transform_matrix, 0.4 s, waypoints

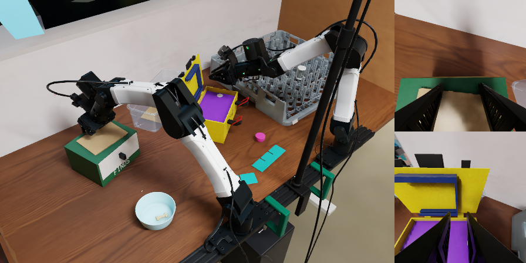R 469 -56 193, 79 50 -36, 54 -84 0, 25. L 563 414 127, 55 17 -82, 30 -96 0, 59. Camera -356 698 881, 58 -48 -66, -63 -77 0
right matrix: 0.303 0.538 0.786 0.469 0.199 -0.843 0.500 -0.056 0.932 0.005 -0.362 0.193; gripper: 0.025
left matrix: 0.782 0.297 0.548 0.563 0.243 -0.955 0.170 0.414 0.574 0.000 -0.819 0.127; gripper: 0.059

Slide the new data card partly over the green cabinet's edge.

right matrix: 0.301 0.539 0.787 0.469 0.199 -0.843 0.501 -0.056 0.933 0.006 -0.361 0.193; gripper: 0.026
left matrix: 0.791 0.293 0.536 0.517 0.243 -0.956 0.165 0.399 0.561 -0.001 -0.828 0.126; gripper: 0.060
